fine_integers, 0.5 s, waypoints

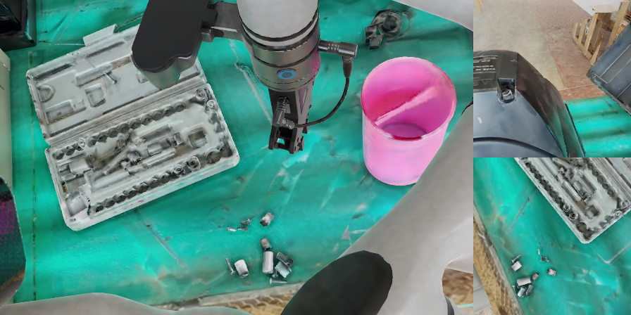R 271 -207 202, 0 -1 -100, 93 -38 0, 12. L 524 219 368, 81 -13 -57, -16 -99 0, 62. Camera -31 -198 850, 40 8 -91, -11 -99 -13
27067,-20749,20193,26013,17532,-74,1214,52412,21940,36803,27127,-2236,14147,6200

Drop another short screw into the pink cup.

24008,-12306,3526,25358,18538,-19,1328,52413,21940,36804,27127,-2237,14147,6200
